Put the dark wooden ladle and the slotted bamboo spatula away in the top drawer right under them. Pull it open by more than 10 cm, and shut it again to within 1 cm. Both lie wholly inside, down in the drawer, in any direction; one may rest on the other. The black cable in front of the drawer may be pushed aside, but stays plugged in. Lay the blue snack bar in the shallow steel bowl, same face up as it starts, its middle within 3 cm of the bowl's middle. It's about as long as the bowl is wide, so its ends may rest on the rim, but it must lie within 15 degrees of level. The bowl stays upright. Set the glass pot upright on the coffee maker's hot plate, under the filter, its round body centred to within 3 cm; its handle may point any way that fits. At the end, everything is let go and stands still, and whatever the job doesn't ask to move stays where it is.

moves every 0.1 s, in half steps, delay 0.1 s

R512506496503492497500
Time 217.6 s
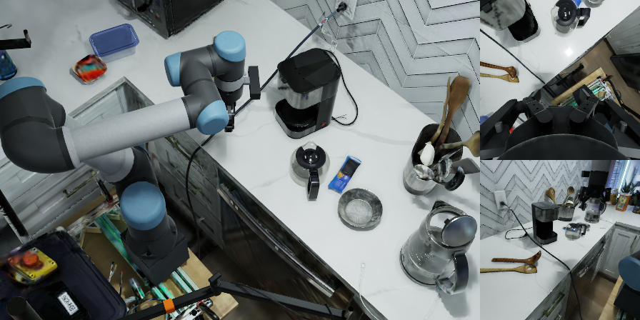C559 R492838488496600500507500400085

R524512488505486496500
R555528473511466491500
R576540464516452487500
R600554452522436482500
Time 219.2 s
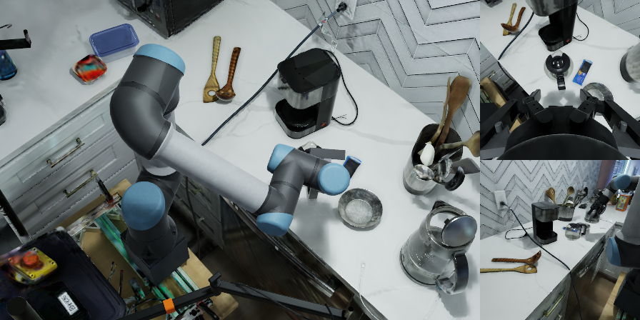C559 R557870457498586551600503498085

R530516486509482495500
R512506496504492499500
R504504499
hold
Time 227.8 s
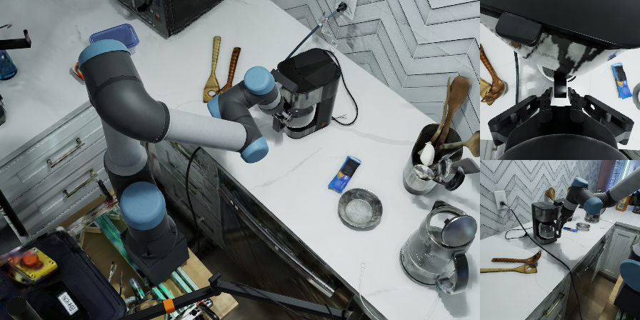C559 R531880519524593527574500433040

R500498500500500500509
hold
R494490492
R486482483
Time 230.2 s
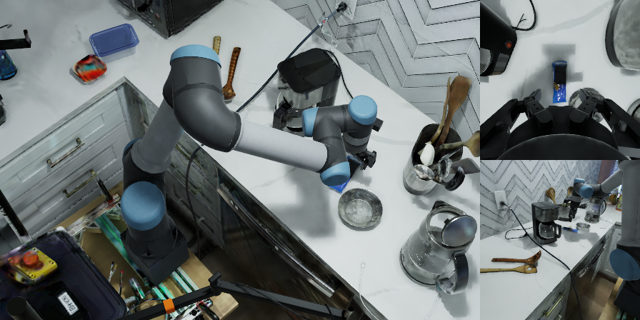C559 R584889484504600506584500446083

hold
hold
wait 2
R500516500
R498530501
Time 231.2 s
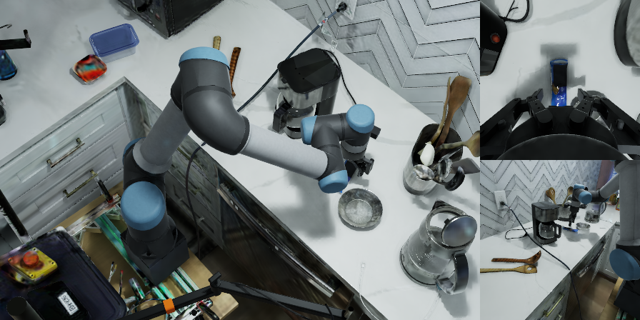C559 R584900484504600506584500446075

R496550501
R497538503
R497520503
R497510503
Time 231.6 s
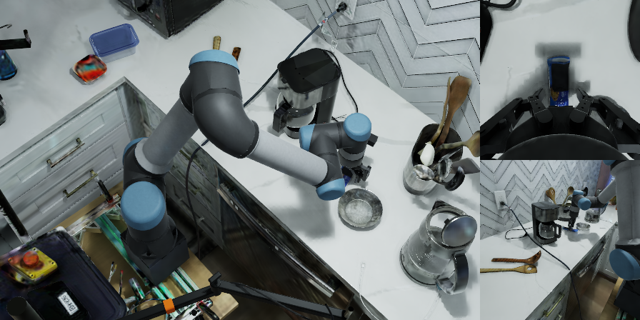C559 R584908484504600506584500446072

R494502502
R494502502
hold
hold
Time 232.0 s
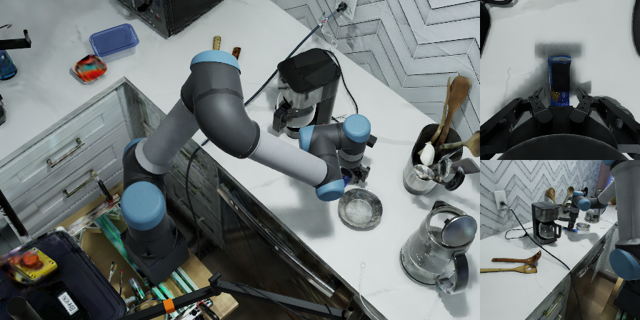C559 R583909484504600506584500446072

hold
R500498500500500500460
R500498500500500500460
R500498500500500500460
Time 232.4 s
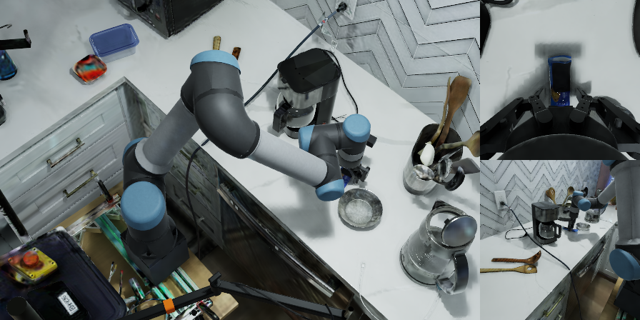C559 R583909484504600506584500446062

R500498500500500500460
R499496498500500500460
R499496498500500500460
R500492497500500500460
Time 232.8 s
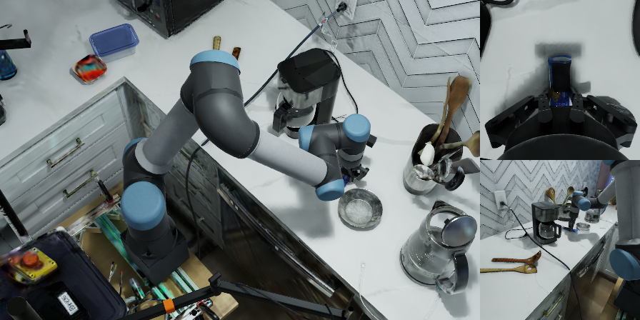C559 R583909484504600506584500446041

R500492497500500500460
R500480497
R502468499
R503448497
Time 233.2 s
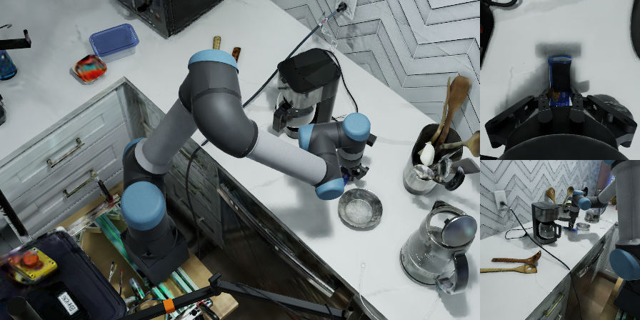C559 R582907484503600506584500446041

R506434498
R512444480
R517462461
R524484429
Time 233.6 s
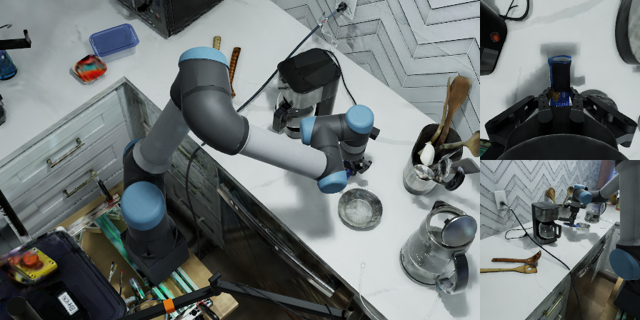C559 R583898482503600506584501446041

R531490411
R535496397
R535496397
R529498409
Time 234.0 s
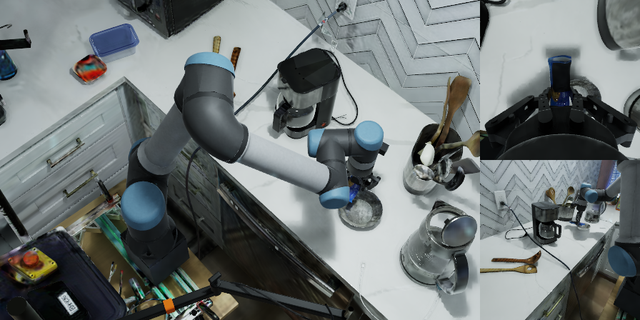C559 R588896466504600506584500446041

R527500422
R518502446
R514504463
R506504485
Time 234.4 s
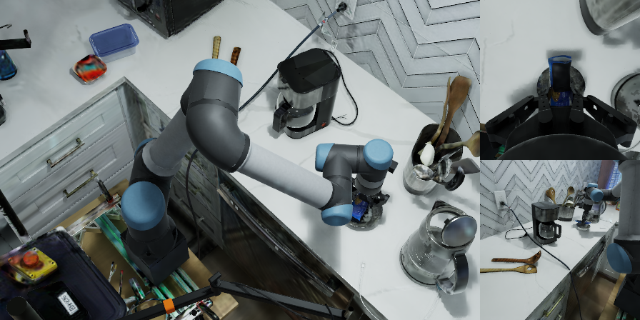C559 R592896453504600505584500446041

R505502493
hold
hold
hold
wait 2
